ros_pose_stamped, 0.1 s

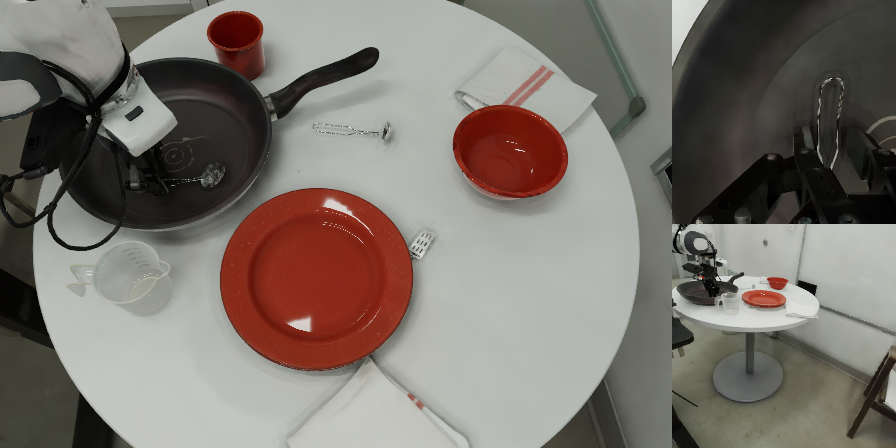R 462 64 19, 1 0 -100, -1 100 0, 30. Camera 694 -344 640, 4 45 -89, 100 -7 1
pose: {position: {x: 0.4619, y: 0.0641, z: 0.0191}, orientation: {x: -0.003, y: 1.000, z: 0.000, w: 0.004}}
gripper: {position: 0.0300}

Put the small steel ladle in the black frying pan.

pose: {position: {x: 0.4562, y: 0.0654, z: 0.0231}, orientation: {x: -0.004, y: 1.000, z: 0.001, w: -0.001}}
gripper: {position: 0.0301}
